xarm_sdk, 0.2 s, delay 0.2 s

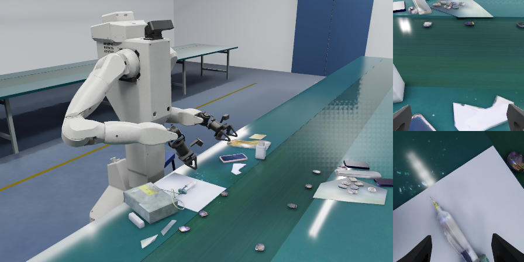R 438 -124 131, 28 41 -87, 84 -54 1, 55. L 445 263 162, 93 3 -38, 4 -100 0, 89. Camera 1376 -1436 904, -54 77 -34, 82 57 0
right.set_servo_cartesian([437.6, -123.7, 130.8, 179.3, -29.5, 57.6])
right.set_gripper_position(516)
left.set_servo_cartesian([444.9, 263.5, 161.5, 179.4, -67.9, 2.7])
left.set_gripper_position(839)

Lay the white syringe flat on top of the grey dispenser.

right.set_servo_cartesian([429.6, -172.5, 100.3, 179.8, -21.1, 75.2])
right.set_gripper_position(523)
